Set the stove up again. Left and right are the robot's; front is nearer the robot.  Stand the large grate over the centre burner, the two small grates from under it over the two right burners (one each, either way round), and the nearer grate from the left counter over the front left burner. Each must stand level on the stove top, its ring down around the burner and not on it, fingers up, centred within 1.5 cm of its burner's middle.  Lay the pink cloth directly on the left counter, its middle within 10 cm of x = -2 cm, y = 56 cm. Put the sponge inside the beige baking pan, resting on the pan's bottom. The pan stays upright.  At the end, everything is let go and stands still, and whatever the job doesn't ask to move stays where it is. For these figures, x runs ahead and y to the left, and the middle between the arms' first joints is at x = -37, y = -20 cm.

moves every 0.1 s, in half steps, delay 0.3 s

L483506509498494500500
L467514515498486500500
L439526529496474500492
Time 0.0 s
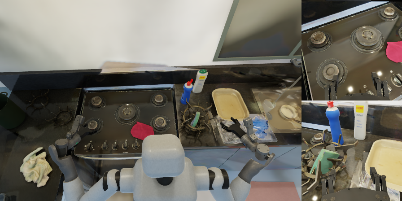C557 R617762387460529587591501541072e600779273 L404765381531559575593499463072e406767269

L421534537494466499492e492500519
L408538544494462499488e491502533
L400542548492460501492
L401540550494458499488
L403538552494458498492
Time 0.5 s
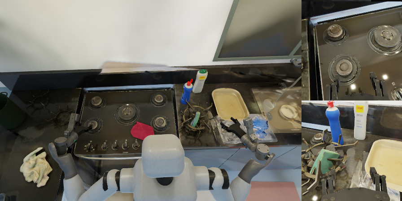C557 R617762387460529587591501541072e600779273 L390771388514561578599498483064e406768273

L403540552494460498489
L398542548492460501492
L406540544492462499490
L418534545494464498493
L431526538496470500493
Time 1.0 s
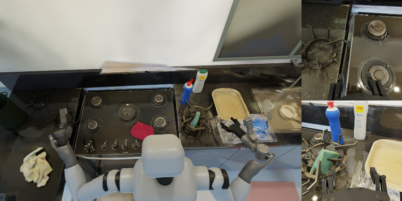C557 R617762387460529587591501541072e600779273 L363782400484566574598499522048e404769287

L447522534498478498500
L464516523498484498500
L477510516498488500500
L491504509
L498502504e494494498
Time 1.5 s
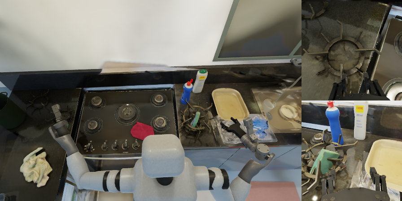C557 R617762387460529587591501541072e600779273 L344790408466569563588500548037e405769303

Le493494491
L496502498
hold
hold
hold
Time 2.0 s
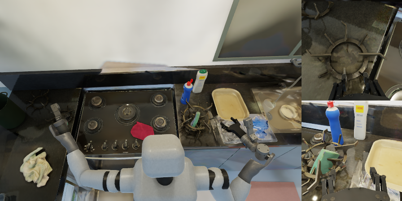C557 R617762387460529587591501541072e600779273 L342790410463570562586500551037e405767306

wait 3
L490508499496504498500
L480514498490508495500
L468522497485512493500
L462528499483514491500
L468538493486508495500
L480544494492502499500
L496540498
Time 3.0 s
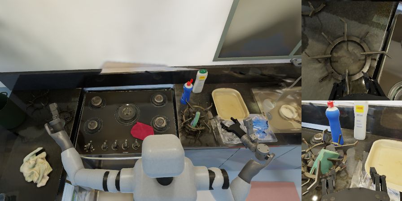C557 R617762387460529587591501541072e600779273 L338794410472576559590499544037e399760307

L500528500e494492496
L502514500e493492493
L497508494
L498504498
hold
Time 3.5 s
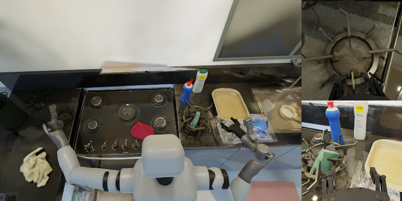C557 R617762387460529587591501541072e600779273 L335802410474578556591499542037e396754308

hold
hold
hold
L500498500500500500463
L500498500500500500463
L500498500500500500477
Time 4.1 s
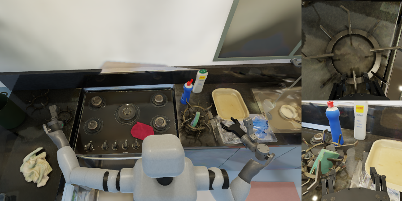C557 R617762387460529587591501541072e600779273 L335803410474579556591500542037e395754308

hold
hold
hold
L502480500
L500460500
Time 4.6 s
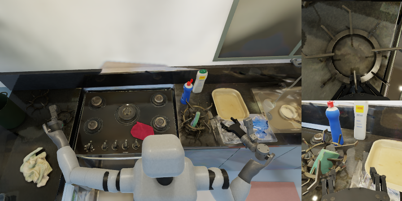C557 R617762387460529587591501541072e600779273 L335803410474579556591500542004e395754307

L535454493502512500496
L572458484504524500496
L603482471502532502496
L613494465500534502496
L621500464500536500496e489486417
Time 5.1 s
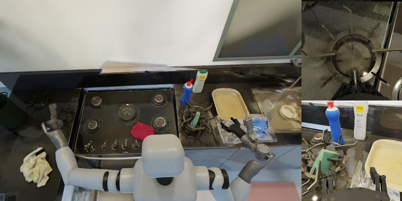C557 R617762387460529587591501541072e600779273 L340797408478579557593500537004e394753304

L622500462500536502496e489476421
L608502461500534504496
L605504467500532500496
L580514477500520502496
L566524483502510502496
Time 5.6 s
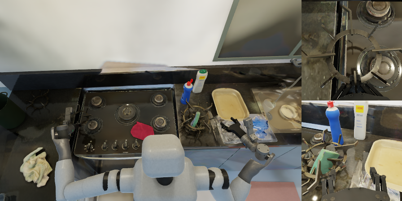C557 R617762387460529587591501541072e600779273 L370796400496579561600500507004e392752285

L543522492
L529516494e497490486
L510506499e491480491
L502504498
hold
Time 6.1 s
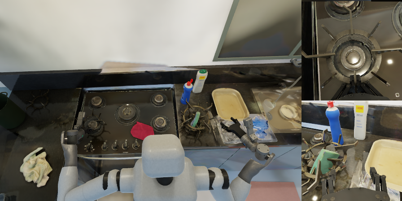C557 R617762387460529587591501541072e600779273 L387800395503579561600500494004e395754277

L500496504
L500496504
L500496504
hold
hold
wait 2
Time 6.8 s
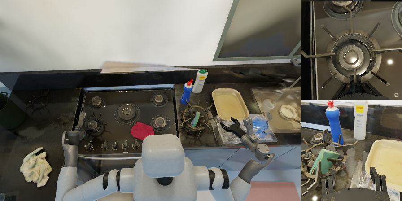C557 R617762387460529587591501541072e600779273 L388801395503579561600501494004e394752276

hold
L494516498
L488532495
L491548491
L497552494e496490498
L501542494e494488499
L497530494
L500516496
L500506498
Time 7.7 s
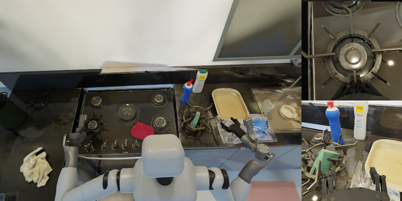C557 R617762387460529587591501541072e600779273 L386809395503578562600500494004e393751275

L498504496498500500519
L498504496498500500519
L500504496498500500516
L500504496
L500504498
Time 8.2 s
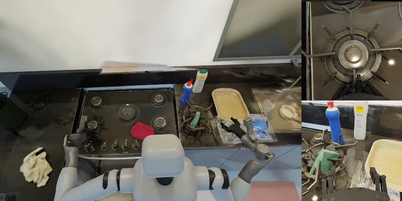C557 R617762387460529587591501541072e600779273 L386811395503578562600501494013e393751276

hold
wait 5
L500480500
L500460500
L514432503502506500510
L526416502502508498510
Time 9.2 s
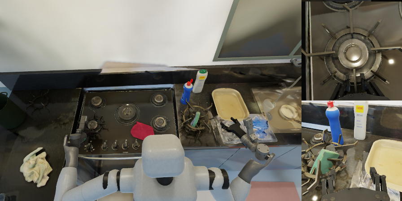C557 R617762387460529587591501541072e600779273 L386811394503579561600500494023e393750276

L568440506504522498511
L606474505504534500506e484460503
L624498500502540500508e481456508
L625506498500542500505
L625506498500540500507
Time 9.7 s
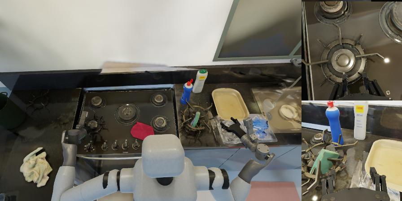C557 R617762387460529587591501541072e600779273 L396797395511578562599499483035e391746276

L626502501502540500505
L628500501502542498507
L625502498502542498505
L620502500502540500507
L624500500504542502505e522590552
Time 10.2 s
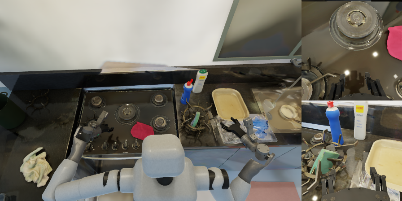C557 R617762387460529587591501541072e600779273 L428797395533577555586499449045e387737283

L650490509504544496507e535616563
L649484513505542492505
L624488510504538494506
L612494507504534496500
L588506505504522498500
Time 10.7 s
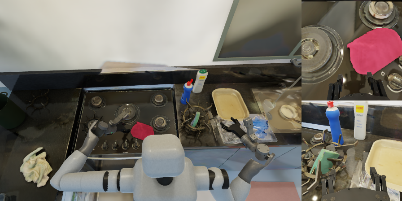C557 R617762387460529587591501541072e600779273 L459799395551576540562499422055e389744298

L572516502502514498500
L544520502500506500500
L530516501
L512508503
L506502501
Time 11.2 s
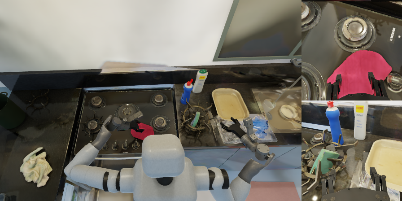C557 R617762387460529587591501541072e600779273 L482800396560575530544500410059e397754311

hold
hold
L498518500
L496534498500498500500
L495548492498496500500
L497550490500496500500
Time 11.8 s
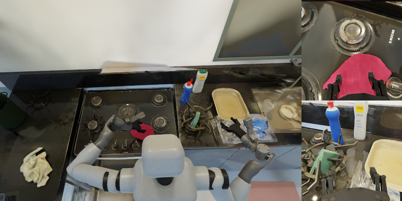C557 R617762387460529587591501541072e600779273 L485802396560574529544500410059e398756313

L499542492
L501530494
L498520496
L497518494
L495516494
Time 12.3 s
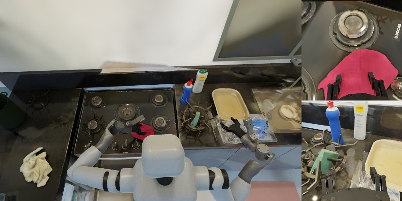C557 R617762387460529587591501541072e600779273 L484811396560574532546501411059e399758310

L495516494
L497514494
L497514494
L495514494
L495514494
L495514494
L497514494496498502460
L497514494496498502460
L495514494498500502460
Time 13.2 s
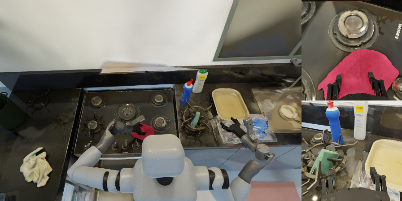C557 R617762387460529587591501541072e600779273 L484811396560573532546501411059e399759310

L495514494496500502469
L489520493496498504477
L487524493496496504483
L485526491494496505490
L485526491494498505490
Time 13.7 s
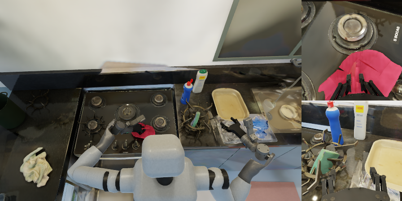C557 R617762387460529587591501541072e600779273 L486810396561572532545501411014e399759310

L485526493496498506490
L485526493496498506490
L485526493496498506490
L485526493496498506490
L485526493496496506490
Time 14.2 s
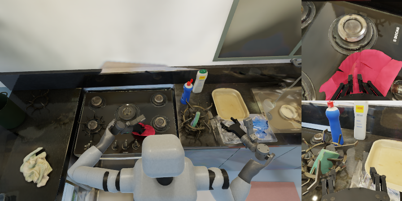C557 R617762387460529587591501541072e600779273 L486809396561572532545501411011e399759310

L485526493496496506490
L485526493494498503490
L485526493494498503490
L485526493494496505490
L485526493496496506490
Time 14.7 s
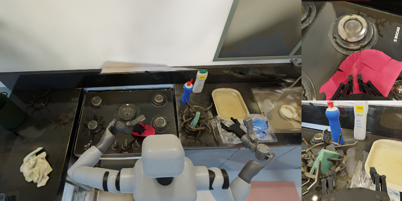C557 R617762387460529587591501541072e600779273 L486809396561572532545502411011e399759310

L485526493496496506490
L485526493496498506490
L485526493494498505490
L485526493494498505490
L485526493496496506490
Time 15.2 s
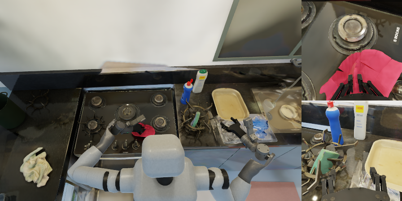C557 R617762387460529587591501541072e600779273 L486810396561572532545501411010e399759310

L485526493496496504490
L485526493496498504490
L485526493494498505490
L485526493494496505490
L485526493496496506490
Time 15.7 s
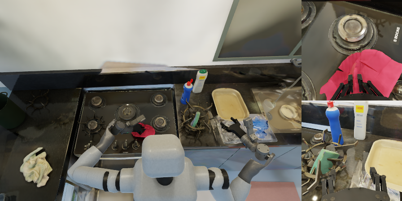C557 R617762387460529587591501541072e600779273 L486809396562572532545501411010e399759310

L485526493496498506490
L485526493494498505490
L485526493494498505490
L485526493496496504490
L485526493496496504490
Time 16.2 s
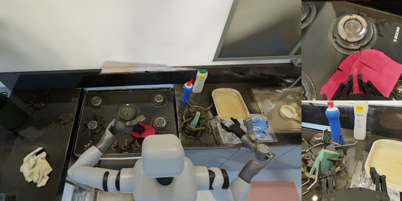C557 R617762387460529587591501541072e600779273 L486809396561572532545501411010e399759310

L485526491496498506490
L487526491494498505490
L487526493494498505490
L485526493496498506490
L485526493496498506490
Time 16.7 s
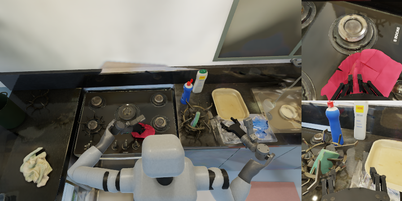C557 R617762387460529587591501541072e600779273 L486809396562572532545501411010e399759310

L485526493496496506490
L487526493496496506490
L487526491494498503490
L487504491494498503490
L485484493494498505490
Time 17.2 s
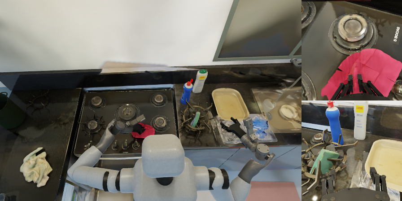C557 R617762387460529587591501541072e600779273 L486810396561572532545501411010e399759310

L488444495
L500406500
L489390507506498499490
L477392508506494497490
L433426512506484497490
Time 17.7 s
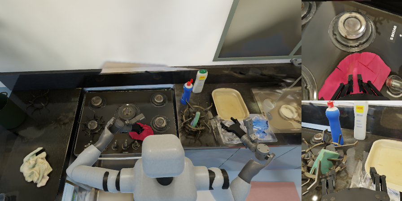C557 R617762387460529587591501541072e600779273 L483803394559575529546499411010e397756310

L398458516506478497490
L372486515504472496490
L368494515506472497490
L362502516504470498490
L364504513504470496490e481440434
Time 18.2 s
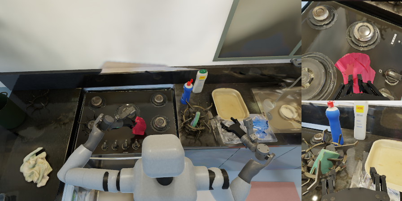C557 R617762387460529587591501541072e600779273 L469785397558572540556500417010e391747304

L366504513504472496490e497486440
L365504511502470496490
L363502511502468496490
L369498511504468494490
L367498507504466494490
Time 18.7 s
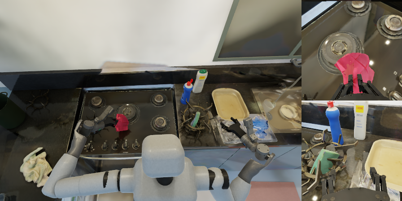C557 R617762387460529587591501541072e600779273 L436783401548567557575502434010e386736287

L367498501504462494490
L368496493502458496490
L366496489500456498490
L369496483500452498490
L370498475500448498490e523542486
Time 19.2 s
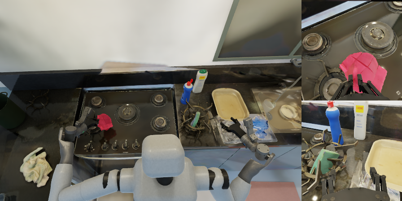C557 R617762387460529587591501541072e600779273 L402783403531563571592500460010e390745277

L374496471498448498490
L374492471498448500490
L376492471498448500490
L378494470498446498490
L378492470500446498490
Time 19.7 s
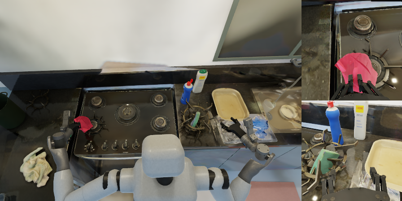C557 R617762387460529587591501541072e600779273 L368784397497565576600499504010e395754274

L380492472500448498490e504520543
L380498474498450498490e498506548
L380506472496450500490
L409534482495466494490
L438560493493482489490e478468526
